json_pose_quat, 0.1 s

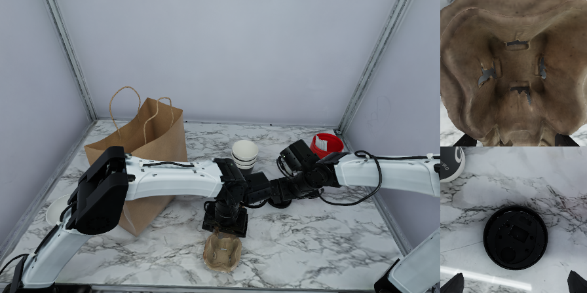R 304 -217 69, 44 9 -89, 22 -97 1, 93. L 178 -23 46, 7 -1 -100, -19 -98 0, 68. Camera -180 11 682, 75 -2 -66, 1 -100 4
{"right": {"position": [0.304, -0.217, 0.069], "rotation": [0.022, -0.967, -0.111, -0.228], "gripper": 0.093}, "left": {"position": [0.178, -0.023, 0.046], "rotation": [0.002, 0.995, -0.095, 0.036], "gripper": 0.068}}

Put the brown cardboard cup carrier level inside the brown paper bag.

{"right": {"gripper": 0.094}, "left": {"position": [0.177, -0.021, 0.047], "rotation": [0.000, 0.995, -0.096, 0.033], "gripper": 0.065}}
